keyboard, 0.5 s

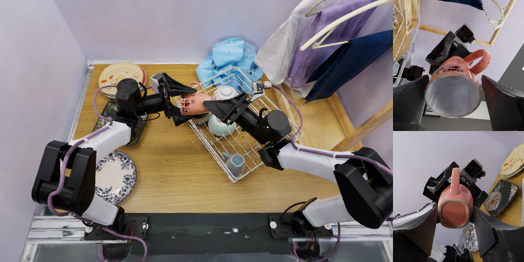R 39 574 419, -75 -24 62, 13 86 49, 54. L -11 580 430, 96 2 29, -6 -96 27, 86. Camera 853, 0 87 49, 100 0 0

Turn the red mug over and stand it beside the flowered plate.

R> r1 x40 L> r1 w1 x60
